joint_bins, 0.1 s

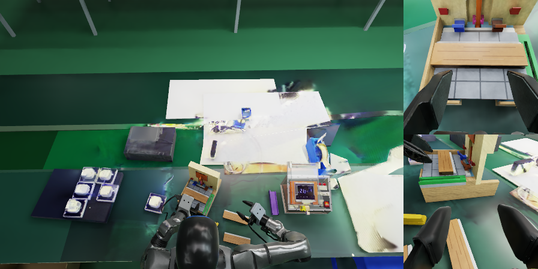R joints -36 -93 90 -2 63 -56 18, 234 -178 127, 60 75 -28, 79 -60 7, 51. L joints -15 22 -19 -38 -38 64 23, 272 45 97, 74 -35 -57, -43 -90 0, 59. Camera -97 -6 1178, 57 0 -82, -1 -100 -1

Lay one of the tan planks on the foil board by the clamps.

132 133 128 136 134 118 134 162 128 128 128 128 128 128 128 187
